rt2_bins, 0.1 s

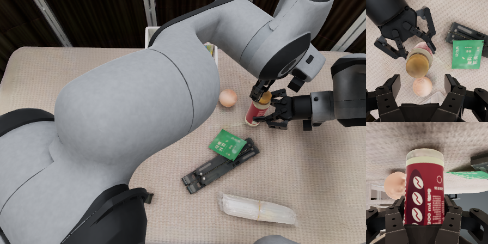R 470 -299 74, 14 91 -40, -98 17 4, 48. L 476 -279 210, -1 -4 -100, -75 66 -2, 62. Camera 140 -47 839, 37 -1 -93, -5 -100 -1

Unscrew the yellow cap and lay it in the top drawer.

0 128 128 128 128 128 128 230 128 127 127 129 128 127 70
